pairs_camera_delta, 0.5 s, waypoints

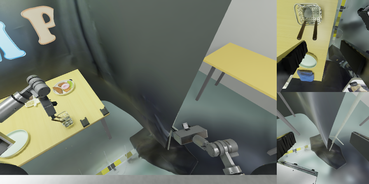R 272 235 878, -19 -8 98, 96 -20 17, 96. L -584 149 885, -16 70 70, 69 58 -43, 57. Base. Camera 1026, -1 -66 -75

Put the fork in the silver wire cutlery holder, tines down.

R: position x=+0 y=+0 z=+0 rotation rx=+0.1 ry=+0.1 rz=+0.0 | L: position x=+1 y=-1 z=-2 rotation rx=+0.1 ry=+0.4 rz=-0.2 grip=+1
